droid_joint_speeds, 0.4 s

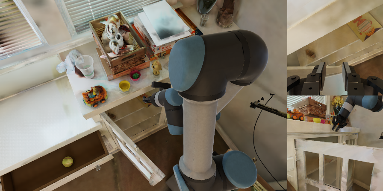R joints -208 -56 147 -206 -75 15, 467 -26 353, 49 3 -87, -56 -76 -33, 24. Camera 158 291 1256, 35 -31 -89, -65 -76 1

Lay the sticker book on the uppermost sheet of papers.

[-0.16, 1.38, -0.36, -1.36, 0.14, 0.96, 0.72]
